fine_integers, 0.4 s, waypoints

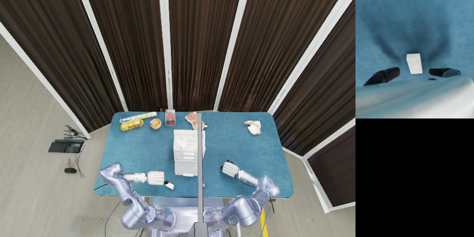R 362 -303 25, 41 -13 -90, 30 95 0, 48, tips -4 89 121, -15 129 139, -22 85 85, -38 77 76, -54 79 68. L 243 161 107, 10 -27 -96, -13 -96 26, 47, tips -5 88 121, 8 127 142, 19 82 84, 31 76 70, 49 80 63. Camera -117 45 1411, 54 1 -84, 0 -100 -1
36202,-30319,2488,4070,26730,-977,4834,-384,8948,12083,-1458,12920,13934,-2231,8451,8527,-3775,7732,7620,-5430,7896,6791,24295,16089,10736,28607,-1682,1720,4741,-542,8819,12083,791,12709,14241,1857,8174,8374,3150,7601,6973,4894,8021,6287

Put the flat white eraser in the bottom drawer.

36070,-30353,1151,3951,26771,-850,2686,-285,9272,11531,-1496,12294,13812,-2229,8452,8522,-3775,7733,7620,-5428,7896,6784,24298,16091,10739,28607,-1682,1722,5099,-544,8833,12062,792,12700,14239,1857,8174,8373,3150,7601,6973,4894,8021,6287
